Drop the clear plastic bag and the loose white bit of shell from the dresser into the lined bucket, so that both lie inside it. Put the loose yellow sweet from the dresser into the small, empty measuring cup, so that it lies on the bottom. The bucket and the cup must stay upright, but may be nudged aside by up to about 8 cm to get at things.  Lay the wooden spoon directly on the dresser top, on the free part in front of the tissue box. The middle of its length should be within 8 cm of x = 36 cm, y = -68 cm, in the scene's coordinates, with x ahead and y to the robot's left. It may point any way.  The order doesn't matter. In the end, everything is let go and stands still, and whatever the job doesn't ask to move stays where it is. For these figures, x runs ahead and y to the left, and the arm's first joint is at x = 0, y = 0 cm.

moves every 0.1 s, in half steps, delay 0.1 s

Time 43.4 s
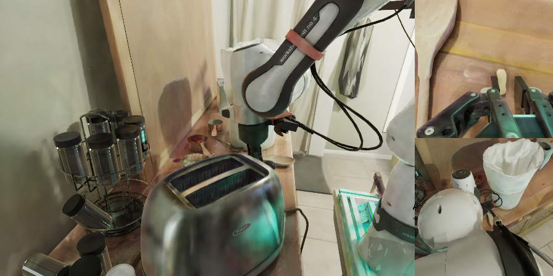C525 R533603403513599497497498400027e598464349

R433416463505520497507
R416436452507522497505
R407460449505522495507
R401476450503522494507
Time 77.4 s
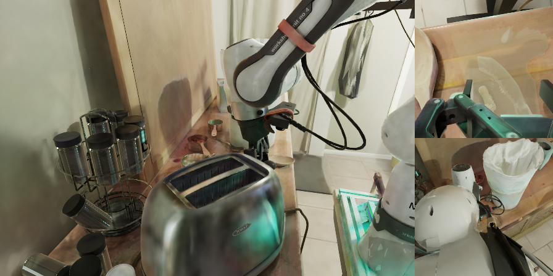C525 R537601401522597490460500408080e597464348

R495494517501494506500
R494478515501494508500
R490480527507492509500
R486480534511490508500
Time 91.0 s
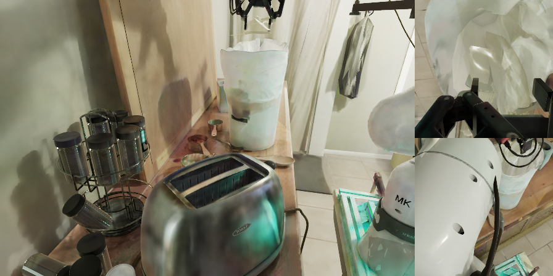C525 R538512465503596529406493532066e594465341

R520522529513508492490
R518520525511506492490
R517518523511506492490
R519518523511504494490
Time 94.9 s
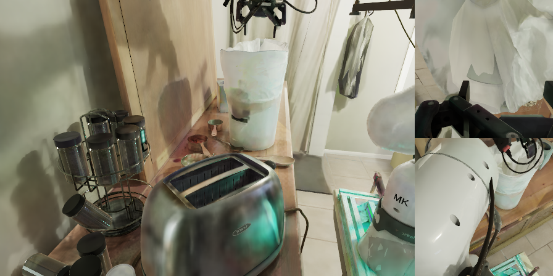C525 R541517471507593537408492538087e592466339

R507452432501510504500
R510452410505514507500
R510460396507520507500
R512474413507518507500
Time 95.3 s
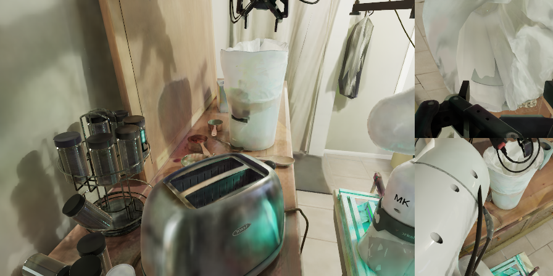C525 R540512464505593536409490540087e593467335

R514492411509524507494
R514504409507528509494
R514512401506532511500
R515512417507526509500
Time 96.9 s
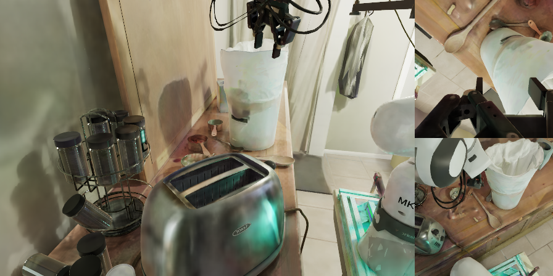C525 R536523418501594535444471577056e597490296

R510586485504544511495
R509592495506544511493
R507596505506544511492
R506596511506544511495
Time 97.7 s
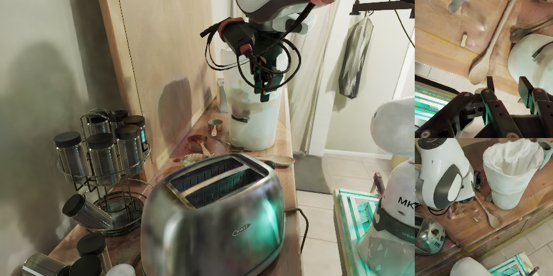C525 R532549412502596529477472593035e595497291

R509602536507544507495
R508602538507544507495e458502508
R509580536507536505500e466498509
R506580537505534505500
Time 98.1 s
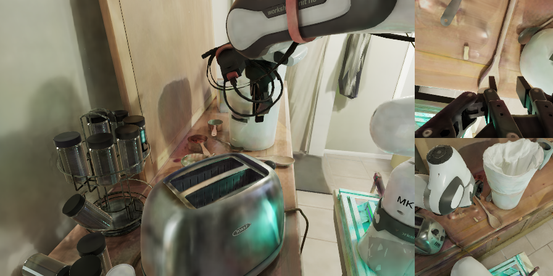C525 R531563413503596528495472596029e590498291

R502584539503532507500
R500592540503532507500
R502582539501528504500
R504574541502524502500
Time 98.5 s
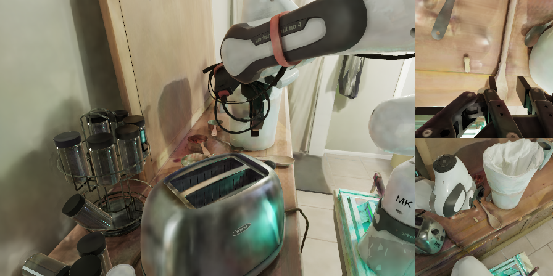C525 R530574415504596527506472596029e586497293

R504562541504518503500
R504556539504516503500
R505548535504514503500
R507542533504514501500
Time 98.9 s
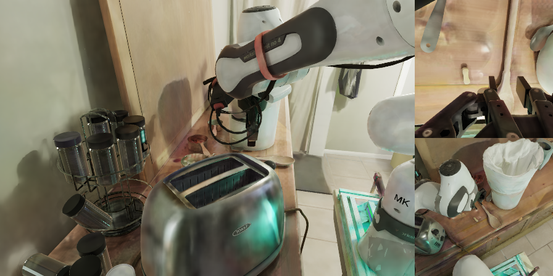C525 R529583418504596526512474596029e581494297

R507536532506512501500
R507532530506512501500
R508528528506512501500
R508526528506512501500
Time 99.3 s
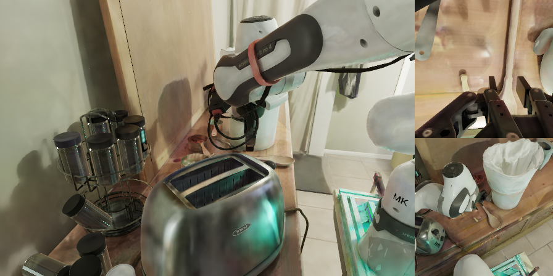C525 R528587420504597526514474596029e578492300

R509526530506512501500
R510522528506510499500
R510516526506510499500
R510512524506508499500
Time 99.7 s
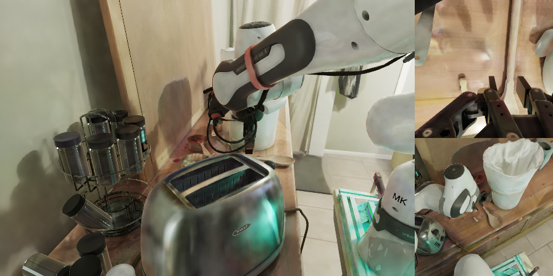C525 R528590421504597526515474595029e576491301

R508508524506508501500
R509506522506508501500
R509506522506508501500
R509506518504508499500
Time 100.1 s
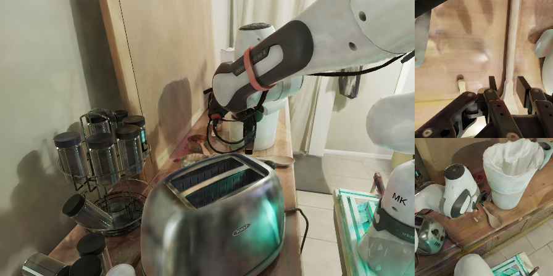C525 R528590421504596526516473595029e576491302

R508506513502506498500
R505504507
hold
hold
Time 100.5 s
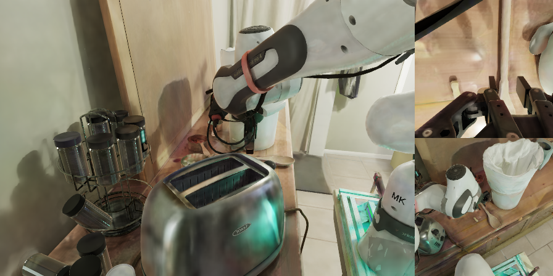C525 R529591424505596527519472594029e574491303

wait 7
R505518507
R508534513
R509536518
R513540522500502502495
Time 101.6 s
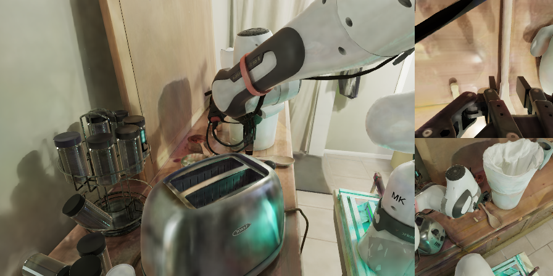C525 R529593424506596528518471594030e573491304

R511536522499502504495
R509534520
R510532516
R510526514
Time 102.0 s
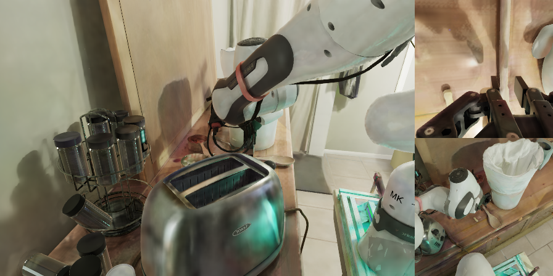C525 R530598427506596528520471594025e570489308

R508524511
R508524511
R508522511
R508520511
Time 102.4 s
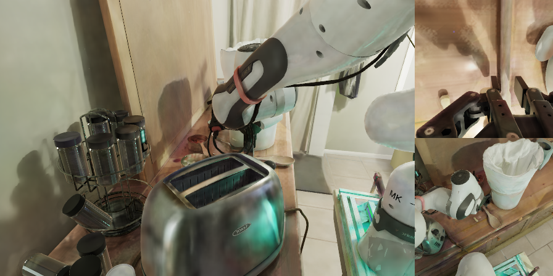C525 R530601427506596528521471594025e568488310

R508516511
R507512509
R507508507
R505506507500496502475
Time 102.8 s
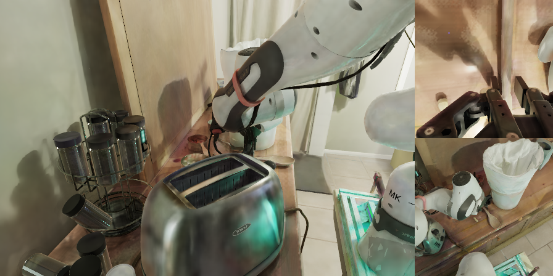C525 R530602428506596528521471594025e567488312

R505504507500496502475
R507504507500496500479
R507504505500496500487
R507504505500498500488
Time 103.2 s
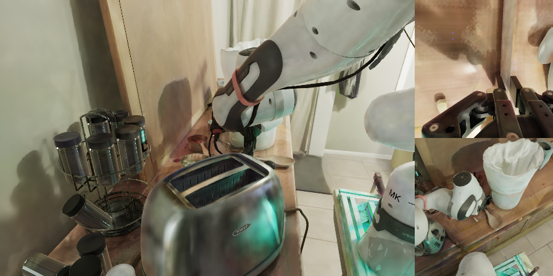C525 R530603428505596528520472594013e566487312

R506504503500498500488
R506504501
R506504499
R507504497
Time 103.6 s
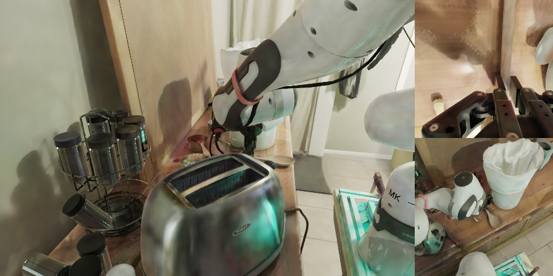C525 R530603429505596528519472594013e566487313

R507504497
R507504497
R505504497
R505504497
R505504497
R505504497
R505504497
R505504497
R505504497
R505504497
R505504497
R505504497
R505504497
R505504497
R505504497498502498514
R505504497498502498507
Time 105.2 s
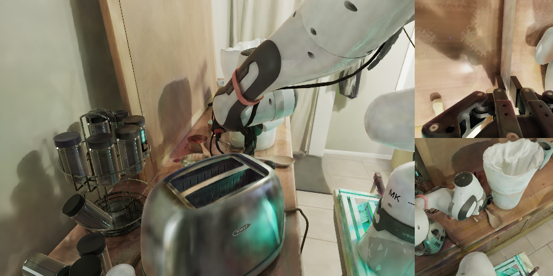C525 R531603429505596528519471594013e566487313

R505504497498502498506
hold
R499500496
R499500496
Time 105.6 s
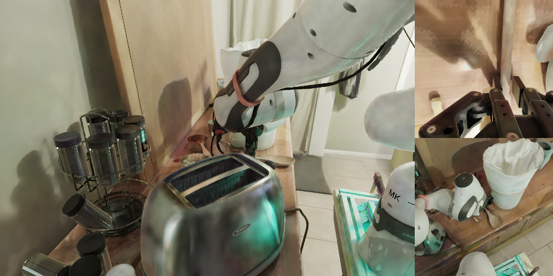C525 R531603429505596529519471594019e566487313

R499500496
R499500496
R499500496
R499500496
R499500496
R499504496
R498508498
R498508498
R498508498
R498508498
R498508498
R498508498498500500481
R498508498498500500481
R498508500498500500485
R498506500498500500487
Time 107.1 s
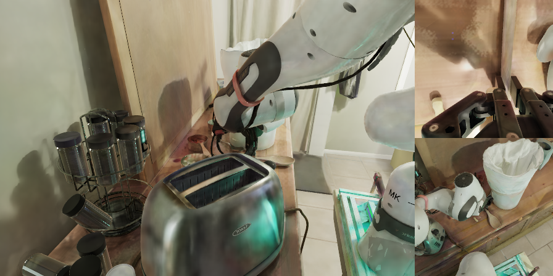C525 R531603429505596528519471594013e566488312

R498506500498500500487
R498506500498500500487
R498506500
R498506500
R498506500
R498506500
R498506500
R498506500
R498506500
R498506500
R498506500
R498506500
R498506500
R498506500
R498506500
R498506500
R498506500
R498506500
R498506500
R502500500500500500490
R506492499502500498490
R529492494509500497490
R546492491512500498490
R556492489515500496490
R563490488515502496490
R562490490514502498490
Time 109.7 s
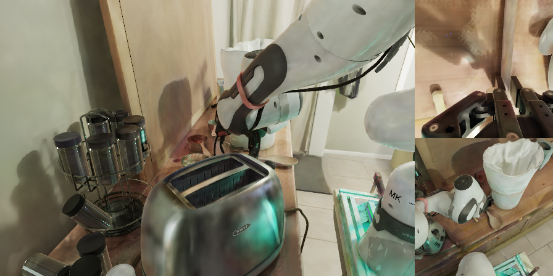C525 R534603428506595530518469593013e567488311

R500500500500500500490
hold
R483500503
R483500503
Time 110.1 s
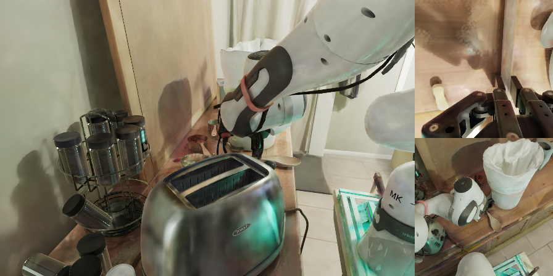C525 R535603428506595531518469593013e568488310

R473502506
R465502507
R458504508
R463504504
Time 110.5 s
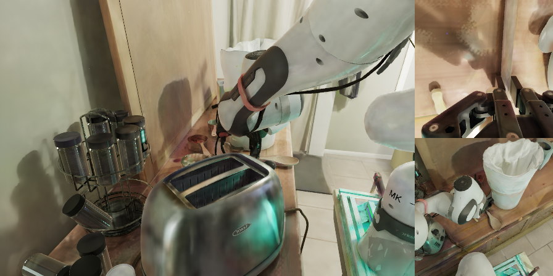C525 R534603429506595531518469593013e567488310

R467504503e484502510
R467504503
R469504503e486502510
R469504503
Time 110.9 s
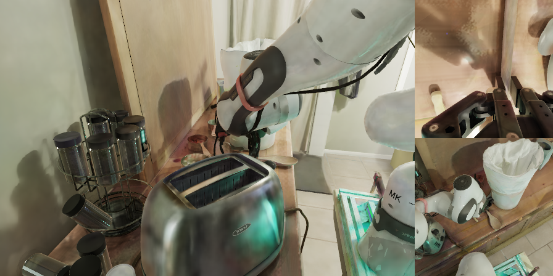C525 R533603429506595530518469593013e567488311

R471504502e489502508
R471504502
R478504501
R482504497
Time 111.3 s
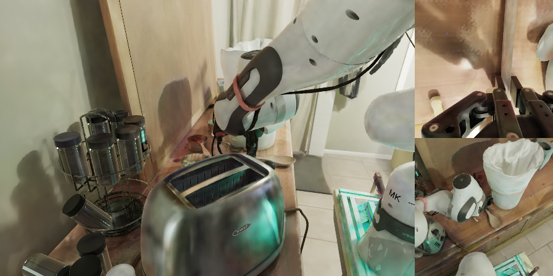C525 R532603429506595531517469593013e566489311

R482504497e495500505
R482504497
R482496497
R484490498
R490490496
R495490495502502500490
R513490492504502501490
R526488488506502499490
R534488487508500499490
R543488486510500500490
R542488488510500500490
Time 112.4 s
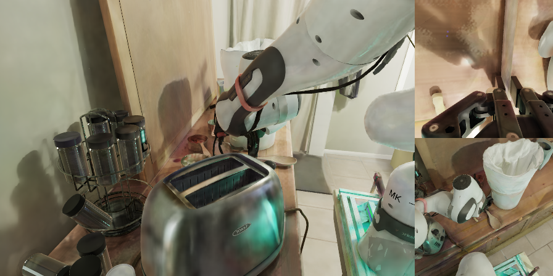C525 R533603428506595531517469593013e567489310

R542488492510502500490
R537488496510502500490e525524457
R537486498510502500490e523526457
R536486500510502500490
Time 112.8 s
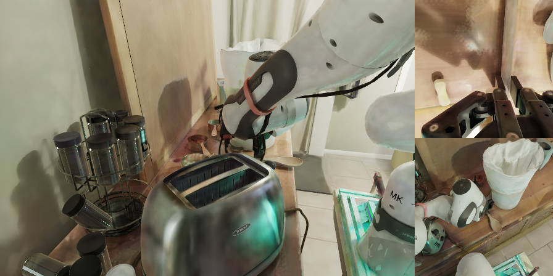C525 R537603427507594532517467593013e570489308

R537486498510500500490
R531486499510500500490
R522486499508500501490
R516486501506498501490
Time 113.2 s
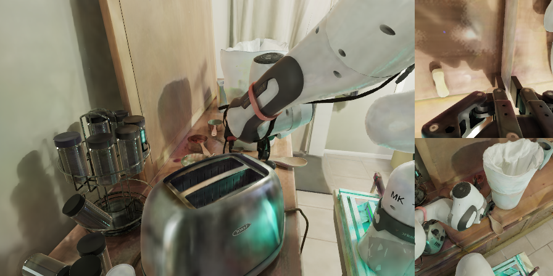C525 R540603426508594534518465592013e571491305

R514486502
R510486502
R510486502
R510486502
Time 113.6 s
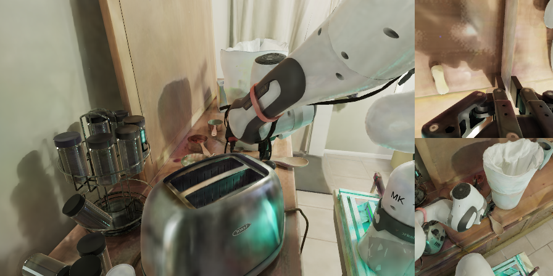C525 R541603426508593535518464592013e571491304

R506486503
R501486504
R493486507
R489488508
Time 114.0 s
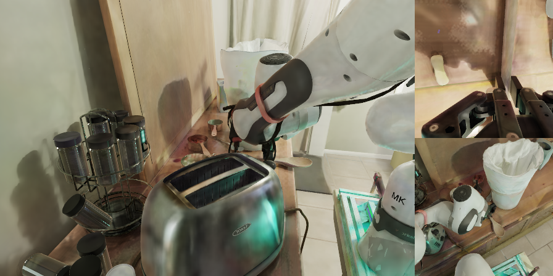C525 R543603426508593535517464592013e573491303

R489492506
R491494505
R491496505
R491498503
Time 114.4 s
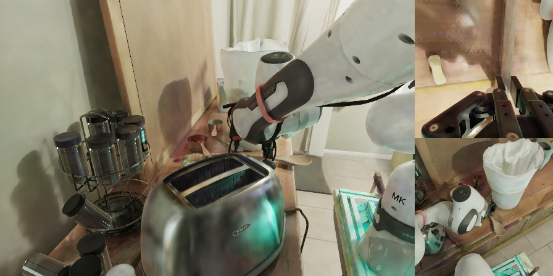C525 R543602426508593537517462591013e573492302

R494500501
R496502501
hold
hold
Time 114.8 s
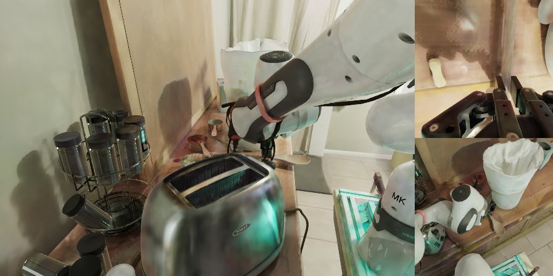C525 R542601426507593537517462591013e574492302

hold
R516502499498502498490
R533500495
R548484489495496491490
R561468483492490487490
R564454480487476480490
R562446477484468473490
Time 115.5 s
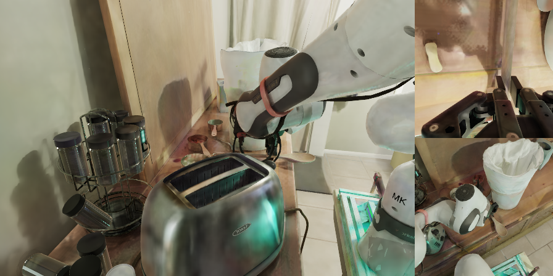C525 R546599426508594534514465593013e575492301

R560450481482460471490e532520467
R559454485481458469490e520516477
R560460489478456470490
R558462493478454472490
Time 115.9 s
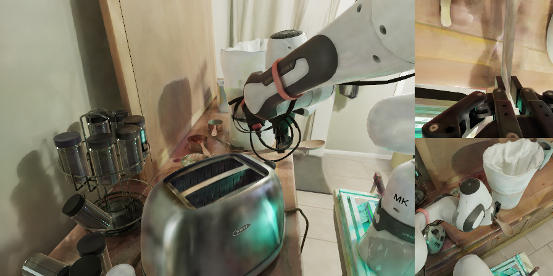C525 R553592424513595527492474596013e579493298

R559464499475454476490
R562468504475454478490
R574472516475454482490
R585478526476454486490
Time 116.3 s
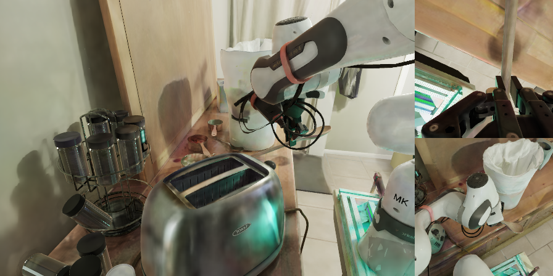C525 R561587425517596522467485593013e580491299

R574488522479464491490
R577498526481470495490
R578504531484472498490e489456555
R587506540486472500490e490450565
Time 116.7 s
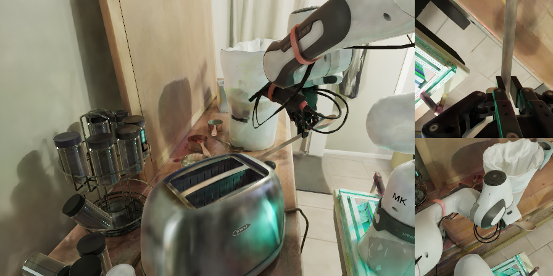C525 R571583429516597517450493586013e580487304

R573508536490478500490
R572512544492480501490
R569514549493480503490
R572514558493480505490
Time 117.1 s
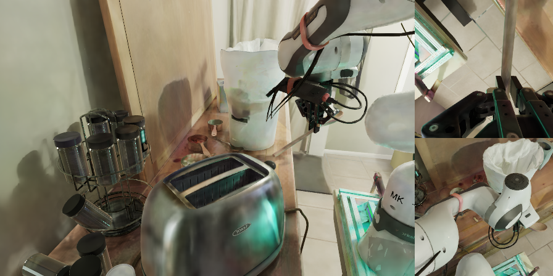C525 R581582436512598516441494581013e578482311

R559516548493484505490
R554516557493486507490
R548516568493488507490
R548514580494488509490
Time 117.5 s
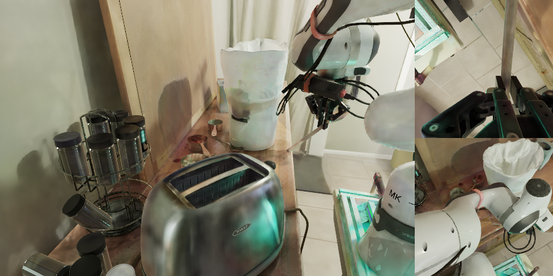C525 R591582444507598516436492576013e579475323

R538516567493490507490
R533518574493490507490
R526520581493490507490
R526518593495490507490
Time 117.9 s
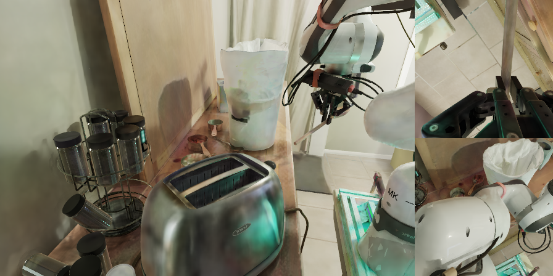C525 R597583453502599516434490574013e582469335

R518518578495492507490
R513520583493492507490
R508522588493492507490
R505520598493492507490
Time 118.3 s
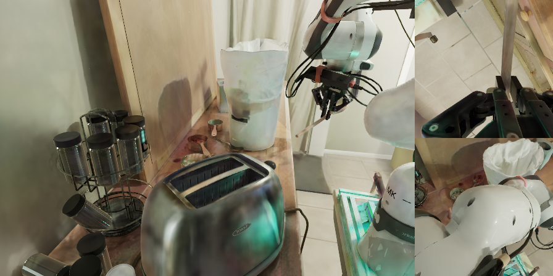C525 R601583464498599515432488573013e588465349

R499522583495494505490
R492524588495496505490
R484524591495496505490
R478522600495498505490
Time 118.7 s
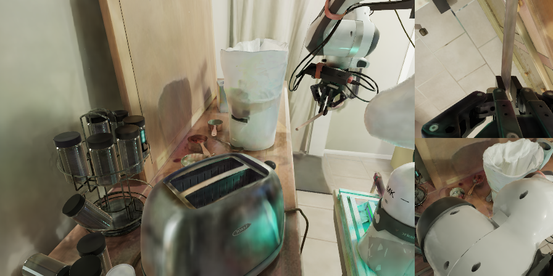C525 R603583476495599514431487571013e596464362

R477520583495500503490
R472522587495500505490
R468524590495500505490
R464522598495500503490
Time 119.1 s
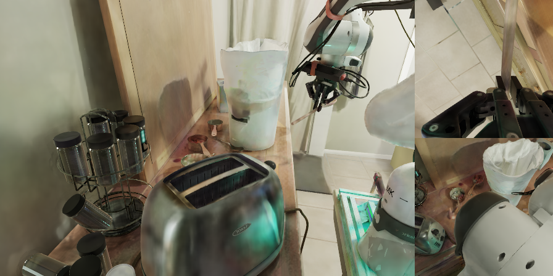C525 R602584488492599513430485570013e604465374

R465522580493500503490
R459522581493500505490
R453522582493500505490
R445520589495500503490
